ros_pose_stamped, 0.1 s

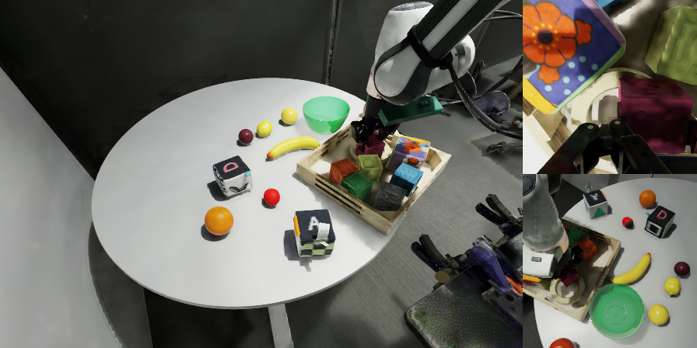R 550 37 55, 0 0 -100, 22 98 0, 48. Camera 164 528 547, 65 -25 -72, -44 -89 -9
pose: {position: {x: 0.5500, y: 0.0374, z: 0.0551}, orientation: {x: -0.110, y: -0.994, z: 0.002, w: 0.002}}
gripper: {position: 0.0482}

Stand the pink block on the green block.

pose: {position: {x: 0.5490, y: 0.0356, z: 0.0572}, orientation: {x: -0.108, y: -0.994, z: 0.004, w: 0.003}}
gripper: {position: 0.0075}
